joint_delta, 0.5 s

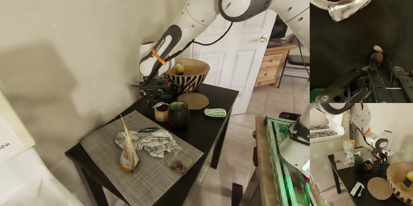R joints -9 47 -5 -93 5 141 43, 666 -159 13, 0 0 -100, 87 50 0, 19. Camera 282 573 542, 38 -76 -54, -91 -42 -4

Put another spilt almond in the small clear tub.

R552357496398487457499481
